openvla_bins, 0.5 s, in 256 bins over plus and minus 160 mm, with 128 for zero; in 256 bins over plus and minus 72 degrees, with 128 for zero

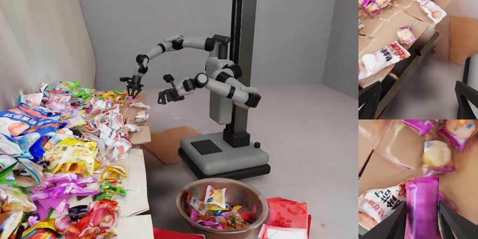R -302 -146 2009, -27 96 2, -66 -20 72, 38. L -71 -103 1687, -53 31 79, 77 -22 60, 89. Camera 613, 0 -94 -34

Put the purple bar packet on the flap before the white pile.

140 160 24 126 85 116 94 128 128 128 128 128 128 255
